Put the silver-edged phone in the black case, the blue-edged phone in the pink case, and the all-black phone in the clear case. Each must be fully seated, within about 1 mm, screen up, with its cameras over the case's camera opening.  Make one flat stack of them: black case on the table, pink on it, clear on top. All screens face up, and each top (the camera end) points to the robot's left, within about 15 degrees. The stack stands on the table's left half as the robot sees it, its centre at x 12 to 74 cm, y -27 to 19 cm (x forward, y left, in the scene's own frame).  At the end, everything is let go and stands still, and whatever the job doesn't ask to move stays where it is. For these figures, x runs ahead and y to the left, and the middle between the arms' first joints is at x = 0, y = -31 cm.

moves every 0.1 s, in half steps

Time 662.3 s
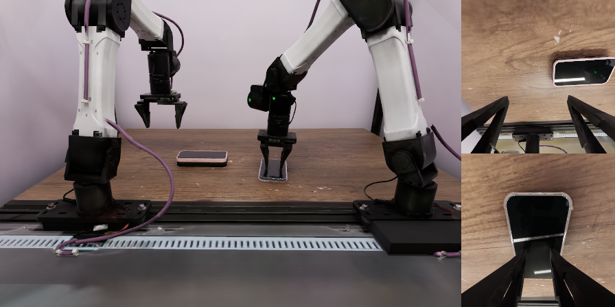C518 R531571434495600502599505485033 L449547453500600498600500492087

R508542491491500492500
R504518494491500492500
R503484495491500492517
R499450496491500492517
R498436492494500494540
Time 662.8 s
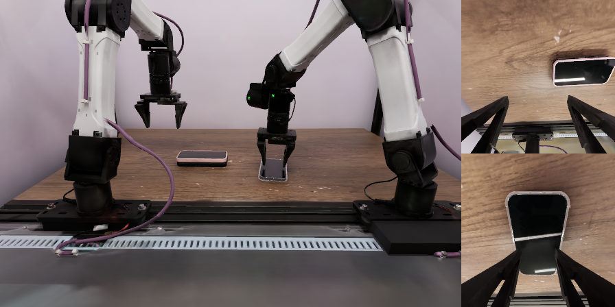C518 R531569433496600501599504484049 L449547453500600498600500492087

R496430489494500496540
R501450485496500495530
R503464489497500497508
R501478497
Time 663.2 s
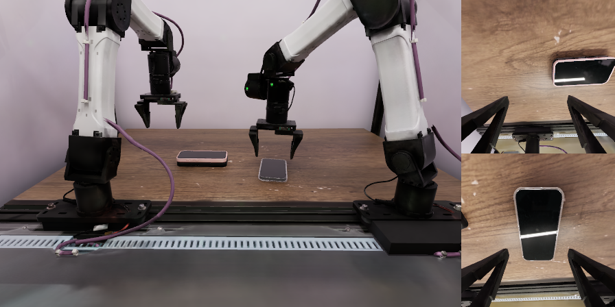C518 R531563431498600499599502485088 L449547453500600498600500492087

R499484504
R498486507
R496486508
R496488508
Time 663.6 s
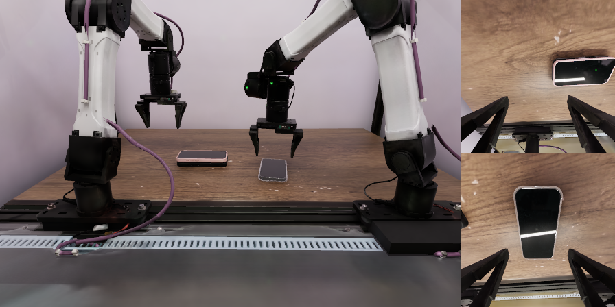C518 R530561431498600498599501485088 L449547453500600498600500492087

R497492505
R501496502
hold
hold
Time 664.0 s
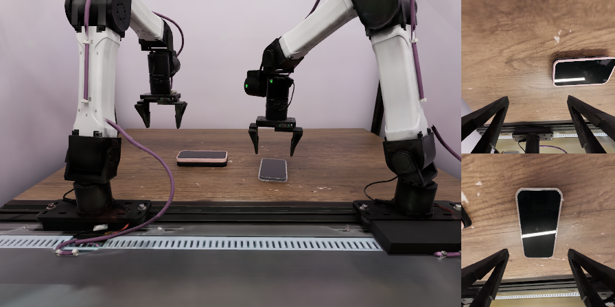C518 R530561432498600498599501485088 L449547453500600498600500492087

hold
hold
R523494499500508500500 L529496493
R544486494500516500500 L557494488
R546488493500516500500 L557494488
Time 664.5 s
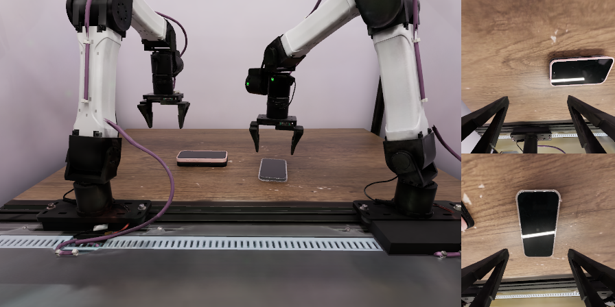C518 R532559432497600500598503482088 L453547452499600498600500491087

R564488484499520496500 L569492486
R573494479496522495500 L571490485500498500500
R586500472493524492500 L583490484
R574502476494522494500 L571492485
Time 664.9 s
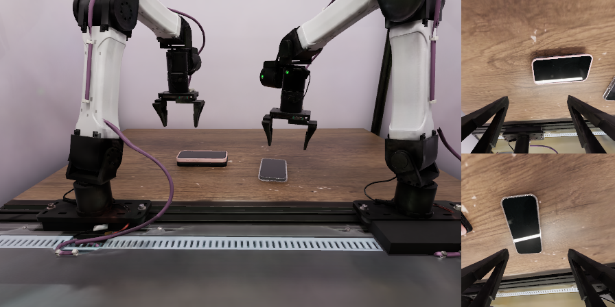C518 R540555431496600501596504472088 L465545450500600500599500489087

R572498477494522494500 L572500483496498501500
R574500474494522494500 L570504482497496503500
R585500470493526492500 L584504479
R574502474493522492500 L569502480
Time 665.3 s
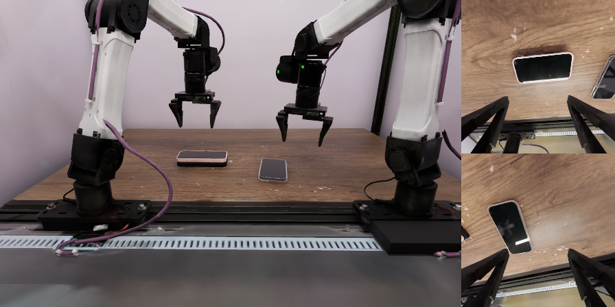C518 R548552430496600502593504463088 L475546448499600499599501488087

R574500474494522494500 L569504480497498503500
R576502474491522492500 L568506482
R586502468491526492500 L582508482
R573504472491520492500 L569510480
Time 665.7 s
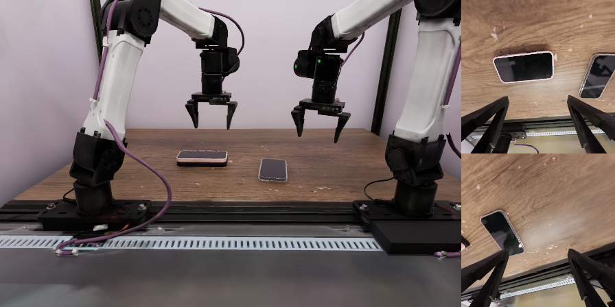C518 R560548428497600503587504450088 L488546446499600499599501487087

R570502469491518492500 L569510478
R570504469491518492500 L567512480499496503500
R580504468489522493500 L580512482
R568506470489516493500 L568514482
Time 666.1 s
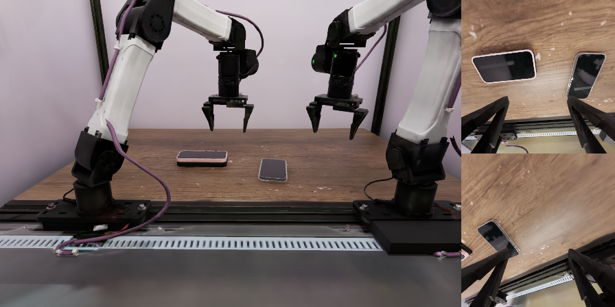C518 R567546427497600503581504442088 L498547444499600499599501487087

R554508472489510493500 L569518478497500503500
R543512471489506493500 L567518478
R544514473490506495500 L580520481
R540514474490506495500 L563518480
